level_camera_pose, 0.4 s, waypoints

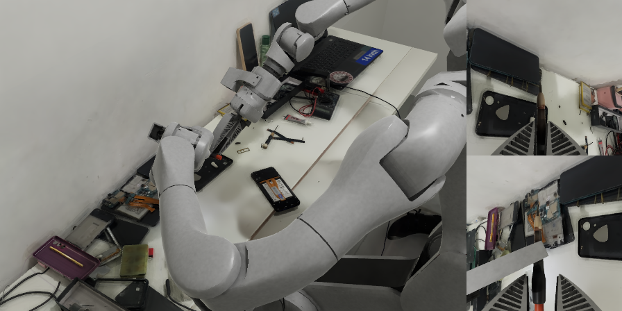R -57 788 986, -59 68 -43, 39 71 59, 32. L -97 789 994, 1 64 77, 40 -71 58, 11. Camera 926, -1 63 78, 100 1 0
R486697497441568457539571559032 L476697499501564577540429558011

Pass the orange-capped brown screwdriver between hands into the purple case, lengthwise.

R493694504446570454528567569034 L468700491500565576540430559003
